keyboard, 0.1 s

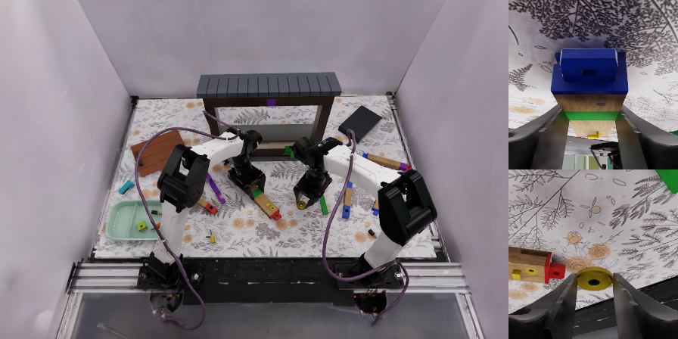R 142 870 401, -1 100 1, 78 1 -63, 31. L -15 928 459, 16 97 -20, 77 0 64, 40. Camera 949, -2 86 51, 100 2 0

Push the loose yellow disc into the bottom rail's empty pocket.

R> a13 f7 w8 e1 x31 L> x40
